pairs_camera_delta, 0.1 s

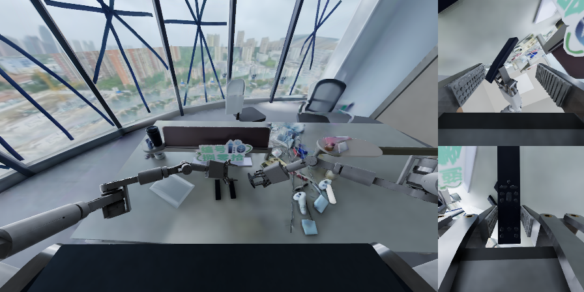R 214 219 759, -65 47 59, 60 80 3, 37. L 108 168 759, 88 22 43, 6 -93 36, 78. Base. Camera 811, 0 -73 -68

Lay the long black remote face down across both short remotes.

R: position x=-3 y=-8 z=-4 rotation rx=-4.2 ry=-0.2 rz=+7.0 grip=-37 | L: position x=+9 y=+3 z=+5 rotation rx=+0.5 ry=-0.4 rz=-0.3 grip=+3
